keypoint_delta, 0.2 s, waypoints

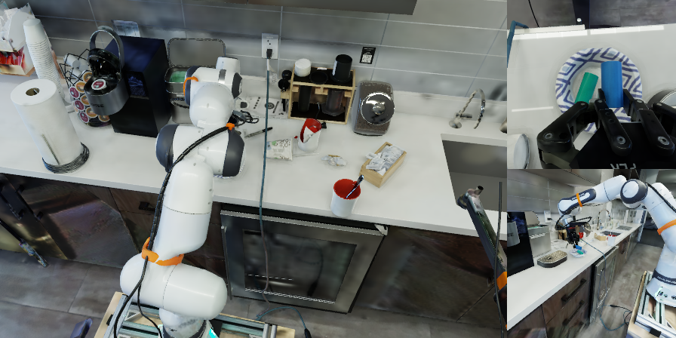R -123 1033 1005, -10 90 -41, -97 0 25, 29. Camera 1112, 0 75 66, 100 0 0

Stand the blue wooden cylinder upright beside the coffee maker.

R499498503470500504526499490
